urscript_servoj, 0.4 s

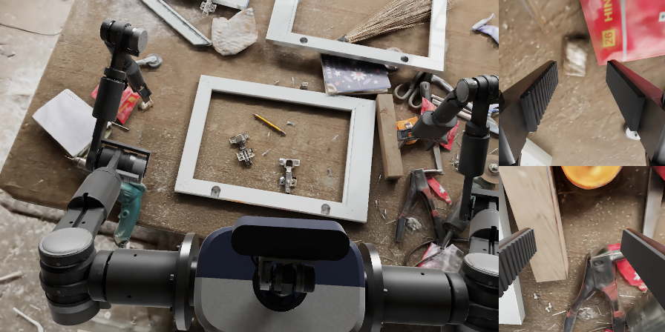R joints -58 63 89 -104 34 136 11, 450 -417 83, -4 0 -100, -1 -100 0, 75. L joints -132 -85 106 -77 -15 117 -154, 587 436 62, 0 1 -100, 67 74 1, 45. Camera -41 46 1296, 31 2 -95, 6 -100 0
servoj([-1.0116, 1.1058, 1.5534, -1.8107, 0.5857, 2.3664, 0.1968]) # right
rq_move(0) # right
servoj([-2.3117, -1.4917, 1.8457, -1.3525, -0.2658, 2.0434, -2.6827]) # left
rq_move(101) # left

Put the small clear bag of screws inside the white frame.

servoj([-2.2448, -1.4914, 1.8897, -1.3228, -0.2725, 1.9433, -2.5759]) # left
rq_move(95) # left
